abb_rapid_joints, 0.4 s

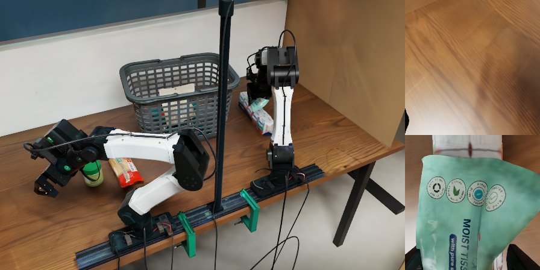R joints -24 115 88 -48 -5 -14, 403 -412 96, 26 -4 -97, -14 -99 0, 58. L joints 52 45 41 -37 1 0, 166 460 217, 48 58 -65, 77 -64 0, 109. Camera -694 388 949, 71 -35 -61, -44 -90 0
T_ROB_R: MoveAbsJ [-23.9,115.4,87.8,-48.5,-4.8,-13.9], vmax, fine, tool0;
T_ROB_R: g_MoveTo 58.1;
T_ROB_L: MoveAbsJ [51.6,45.4,40.8,-36.6,1.1,0.1], vmax, fine, tool0;
T_ROB_L: g_MoveTo 109.2;

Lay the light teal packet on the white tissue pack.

T_ROB_R: MoveAbsJ [-23.8,115.5,88.2,-48.9,-4.2,-13.8], vmax, fine, tool0;
T_ROB_R: g_MoveTo 110.0;
T_ROB_L: g_MoveTo 109.5;
